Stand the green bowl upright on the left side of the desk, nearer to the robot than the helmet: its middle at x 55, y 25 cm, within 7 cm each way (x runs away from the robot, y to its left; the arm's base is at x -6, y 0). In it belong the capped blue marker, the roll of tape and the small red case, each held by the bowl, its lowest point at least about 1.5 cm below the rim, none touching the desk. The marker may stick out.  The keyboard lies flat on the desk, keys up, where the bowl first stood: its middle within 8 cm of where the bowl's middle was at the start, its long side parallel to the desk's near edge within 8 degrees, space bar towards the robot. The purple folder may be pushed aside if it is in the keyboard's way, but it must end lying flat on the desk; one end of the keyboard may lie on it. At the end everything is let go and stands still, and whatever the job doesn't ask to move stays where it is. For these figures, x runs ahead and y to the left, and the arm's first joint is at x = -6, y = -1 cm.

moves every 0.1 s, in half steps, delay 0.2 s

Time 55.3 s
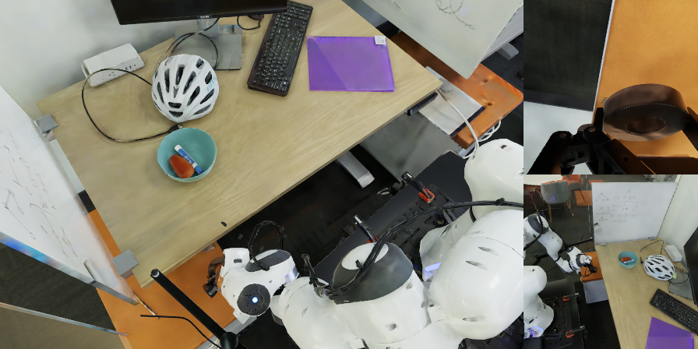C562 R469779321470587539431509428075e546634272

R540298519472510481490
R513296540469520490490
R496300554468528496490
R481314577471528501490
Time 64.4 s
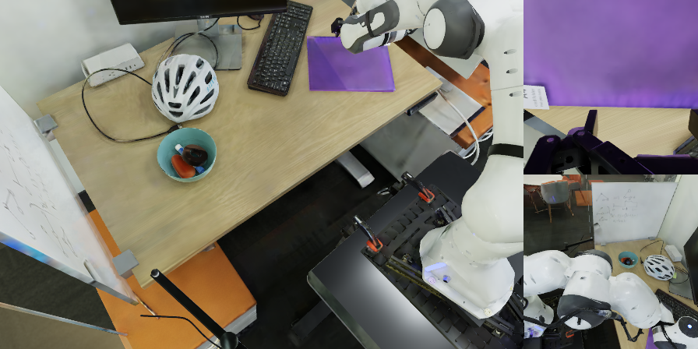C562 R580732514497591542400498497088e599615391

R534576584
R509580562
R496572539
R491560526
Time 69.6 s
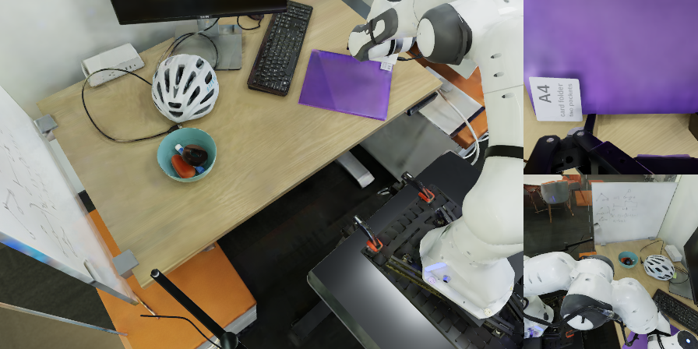C562 R595748499507596526404500527088e597616391

R505498377499528498500
R503498378500528500500
R501498380500528500500
R501496380500528500500
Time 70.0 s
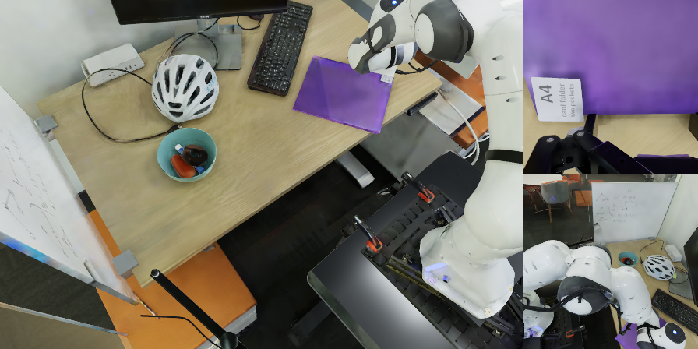C562 R594748488509597524406500535088e593609388

R500500500500500500500
R500500500
R501498509
R505498507
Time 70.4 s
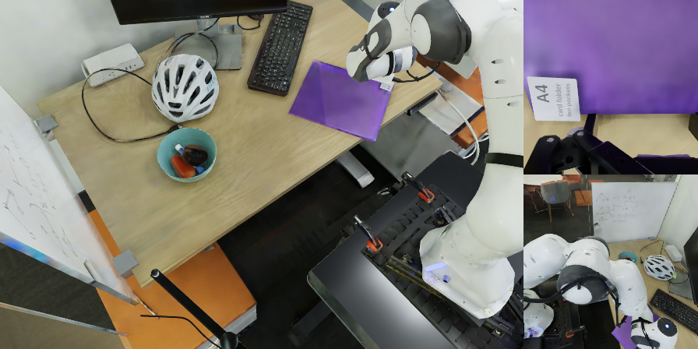C562 R593748481510597524408500539088e590606385

R505498504
R507498503
R507498503
R507498503
R504498502
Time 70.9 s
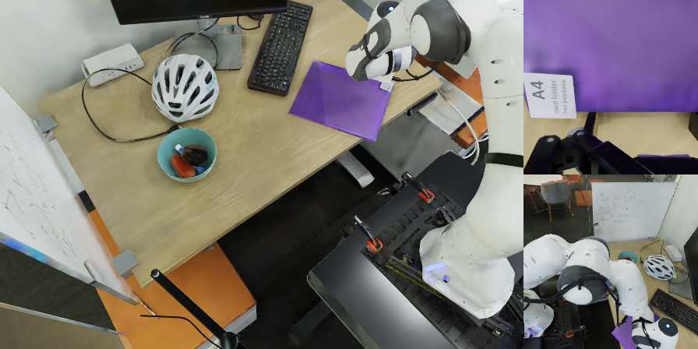C562 R592748481510597524408500539088e590606385

hold
hold
hold
hold
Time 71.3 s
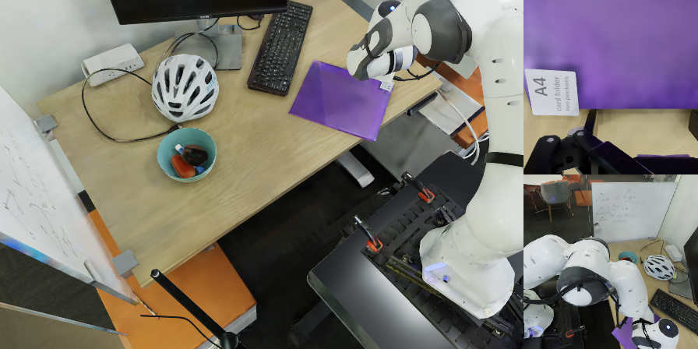C562 R593748482510596524408500539088e590606385

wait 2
R500496500
R500494500
R500494500
R500494497
R500494497
R500494497
R500494497
R500494497
R500494497
R500494497
R500496497
R500496497
R502498496
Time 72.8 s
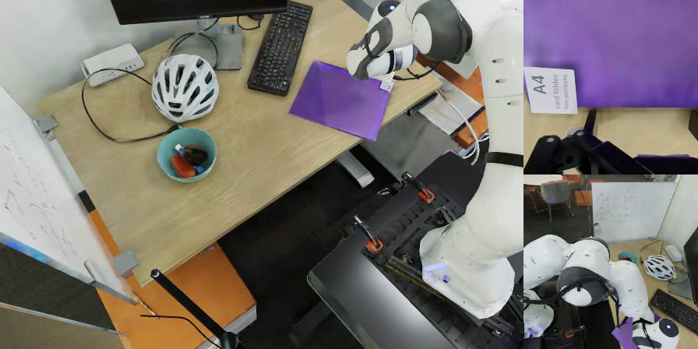C562 R593748482510596524408500538088e590606385

R502498496
R502500496
R502500496
R502500496
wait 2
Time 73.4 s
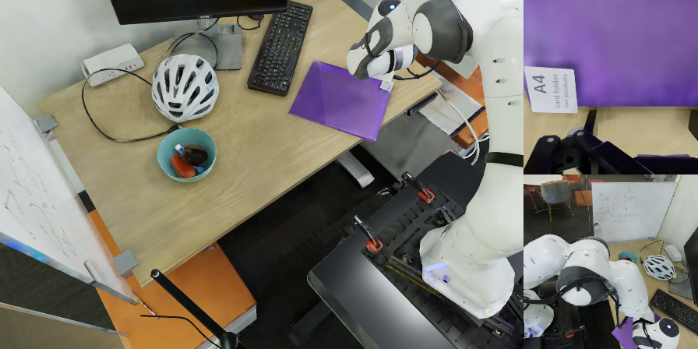C562 R593747482510597524408500539088e590606385

hold
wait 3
R498502490500504500500
R495502479500508500500
R492502464500510500500
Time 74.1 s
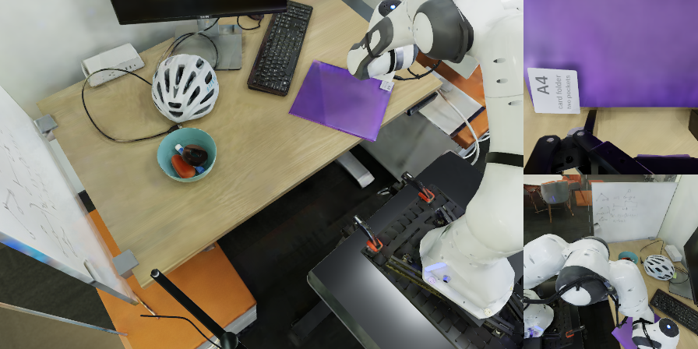C562 R593747482510597524408500539088e590606385

R490500454500512500500
R487498443503514500500
R485496437503516500500
R484494428503516500500
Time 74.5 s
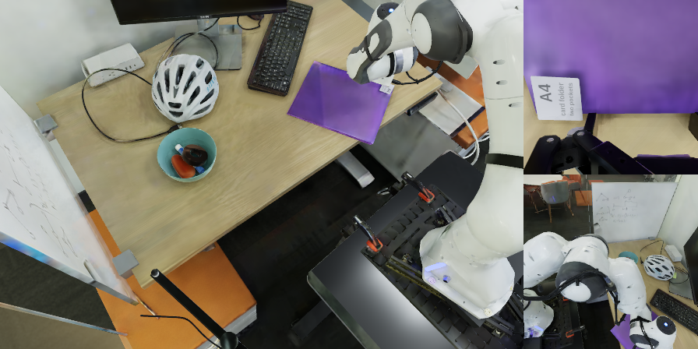C562 R593748477511597522410501543088e589604383

R483494424503518500500
R482496422503518500500
R481496423504520502500
R479496424504520502500
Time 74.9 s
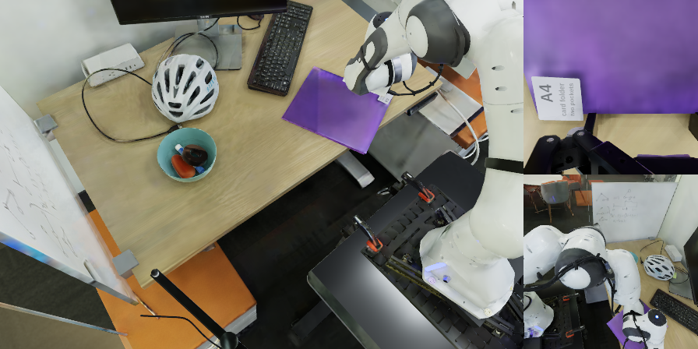C562 R591748468513597521413501549088e585601380

R479496424504520502500
R477494426503518500500
R474494428503518500500
R466494434503514500500
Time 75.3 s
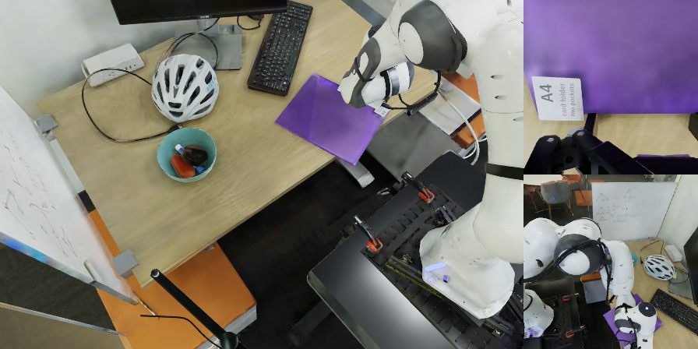C562 R588748456515597520418501557088e579597375

R459496438504510502500
R451496447504506502500
R447496452
R445496456
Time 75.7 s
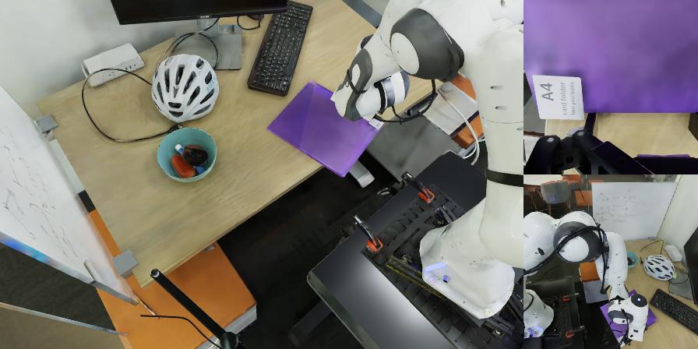C562 R583748444517597519422501563088e573594368

R443496457504500499500
R441496458
R441496458
R449496465504498502500
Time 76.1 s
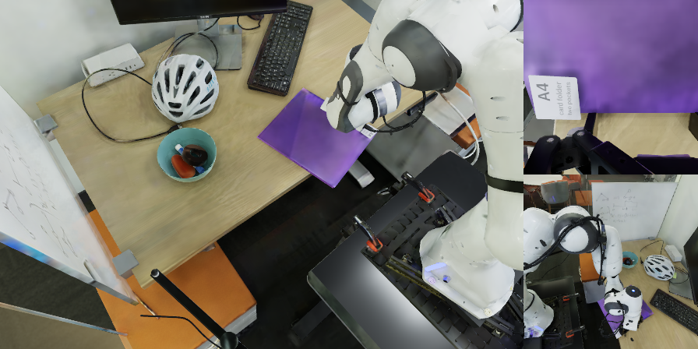C562 R575748436517597519422501563088e568593363

R459496473
R476496487
R487496499
R492496506
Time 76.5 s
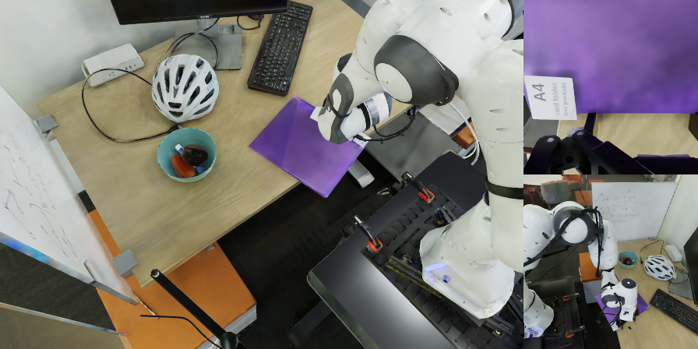C562 R568748430517597519422501562088e563593358

R494496509
R491496509
R493498507
R495498506
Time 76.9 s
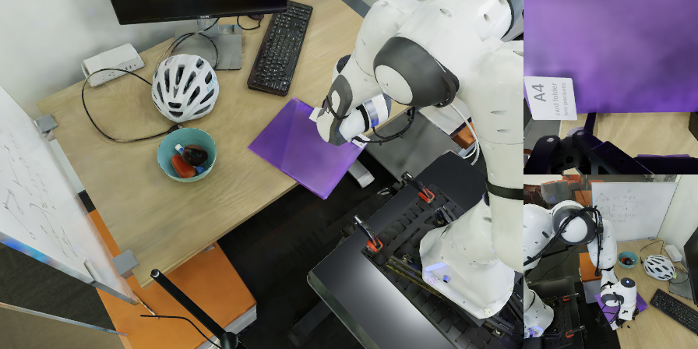C562 R567748429516597519422500563088e563592357

R499500506
R501500504
R501500504
R501500504
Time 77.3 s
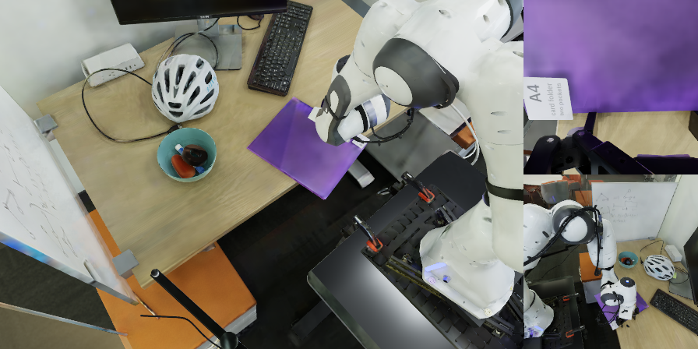C562 R566747429516597520422499563088e563592357

R501502504
hold
hold
hold
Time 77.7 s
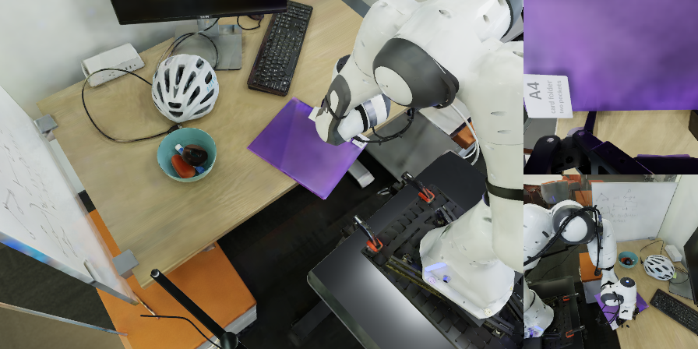C562 R566747430516597521422499562088e562592356

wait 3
R491502494
R480502489
R466502480
R456504472499498498500
R450504464
R446506457
R441508451
